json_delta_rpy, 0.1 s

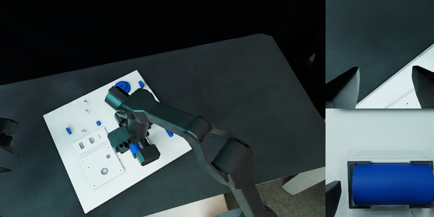R 322 31 42, -6 19 -98, 96 29 0, 77. L 321 370 129, -6 -21 -98, 89 -46 4, 40. Camera 20 -1 807, 47 -10 -88, -23 -97 -2

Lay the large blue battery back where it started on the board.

{"right": {"rotation": {"roll": -0.1, "pitch": 0.1, "yaw": 0.0}, "grip": 0.50}, "left": {"grip": 0.47}}
